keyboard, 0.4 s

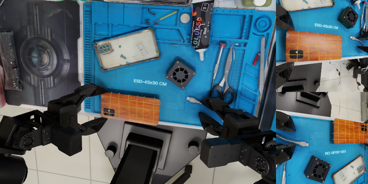R 39 686 -268, -54 84 3, 6 0 100, 28. L -221 672 -271, 53 84 -4, -6 -1 -100, 74. Camera 702, -18 93 -32, 98 19 0

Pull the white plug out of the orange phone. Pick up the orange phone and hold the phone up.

R> d1 z2 L> x41
